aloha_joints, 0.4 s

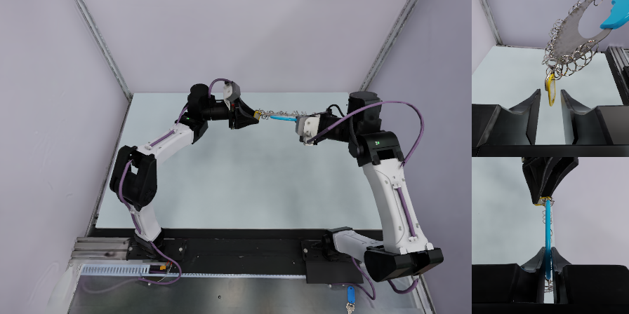R joints 9 66 82 -46 -45 -76, 292 -159 384, 49 79 -36, 65 -6 76, 6. L joints -26 104 79 23 59 1, 380 -38 297, 10 -100 -2, -99 -10 2, 26. Camera -184 8 967, 52 2 -86, 1 -100 -1
[-0.451, 1.823, 1.376, 0.400, 1.021, 0.010, 0.31, 0.151, 1.145, 1.434, -0.808, -0.791, -1.323, 0.08]

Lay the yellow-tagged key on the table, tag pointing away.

[-0.451, 1.821, 1.378, 0.397, 1.022, 0.012, 0.00, 0.151, 1.145, 1.434, -0.808, -0.791, -1.323, 0.00]
